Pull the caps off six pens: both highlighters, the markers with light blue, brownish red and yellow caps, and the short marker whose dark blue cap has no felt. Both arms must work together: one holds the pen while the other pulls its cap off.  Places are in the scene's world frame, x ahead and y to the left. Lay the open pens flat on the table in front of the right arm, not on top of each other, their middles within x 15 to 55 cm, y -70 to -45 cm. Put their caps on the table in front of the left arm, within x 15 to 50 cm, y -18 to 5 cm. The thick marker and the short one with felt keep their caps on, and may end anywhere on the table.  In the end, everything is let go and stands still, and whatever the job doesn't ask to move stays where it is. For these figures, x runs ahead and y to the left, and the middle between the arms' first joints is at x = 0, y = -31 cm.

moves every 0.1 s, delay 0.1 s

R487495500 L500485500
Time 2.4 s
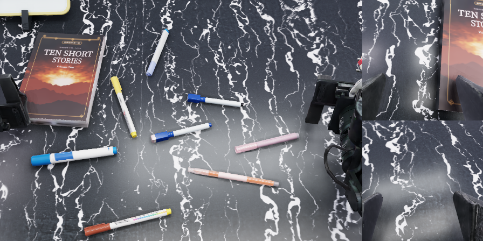C557 R573667370520521596598494481088 L415669369498529596600492504088

R473490500 L500470500
R460489500499499500495 L503470500500505501500
R455485503499499501495 L506475503502511501500
R460487505498500502500 L510494503499515502500
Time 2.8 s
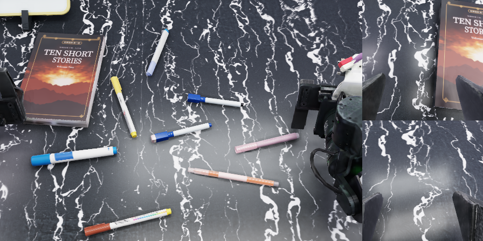C557 R564667368515524596599492487085 L416662368499527596600492503088

R462492504496501501495 L511507500495518502493
R462495502495501501495 L514503501497520503494
R461494501495500501500 L515496503500521503495
R459493502495500501495 L515494504502522503500
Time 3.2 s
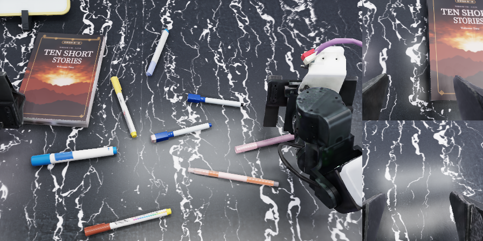C557 R549666369510529595599491493079 L418664367512532594599492490082

R459493501495500501495 L515495503502523503500
R459494502495500501500 L515495503501522503500
R459497501494500501494 L515494503502522504493
R459501500493500500495 L515493502502523504493
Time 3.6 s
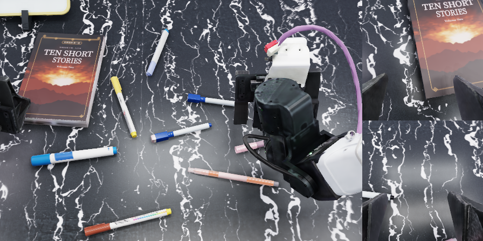C557 R535664369504533594600492499074 L421665366528533590596493473081

R459501499493499500500 L514495501502522503495
R458500499493498500495 L514496500501525503500
R459499500492497500495 L515497500501527503500
R458499500491496500491 L516497499500530503493
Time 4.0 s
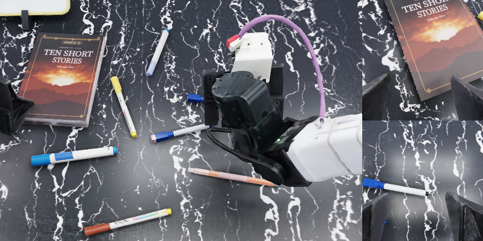C557 R521664368499540592600492505067 L424665367543534584589496455075

R456498500491495500494 L516498497500531503493
R454500498490494500491 L516499494499532503491
R452501497489493500495 L517500491499532502500
R452502496489492500492 L517501489499533502494
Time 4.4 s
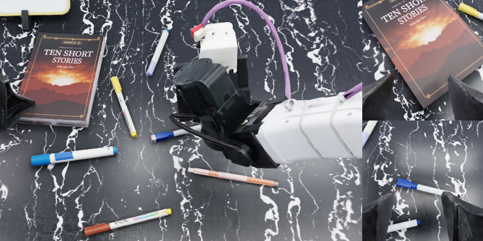C557 R508664369494546588599493511057 L427664368562536570575499434067

R452502495489492500495 L517502487498533501500
R452502495489492500491 L517502486498532500494
R451501495489491500494 L518501484497532499500
R451501495489491500491 L519500481497532498494
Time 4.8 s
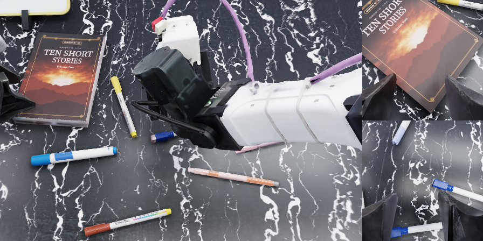C557 R493664369486554583598494520048 L429665369576541550554502416060

R452500494489491500495 L520498480496531498500
R466500494491494500500 L518496479496524496500
R469501493492495500495 L520494478496522495500
R474501493493495500495 L519492479496520495500
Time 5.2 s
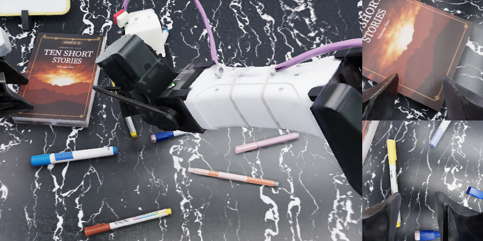C557 R480665369480561576596496528041 L431667368584545530532502405056

R471499495493495500500 L517491485497518495500
R474498496495496500500 L515491488497515495500
R483502496496497500500 L513492486496510495500
R490506496 L511492488496506495500
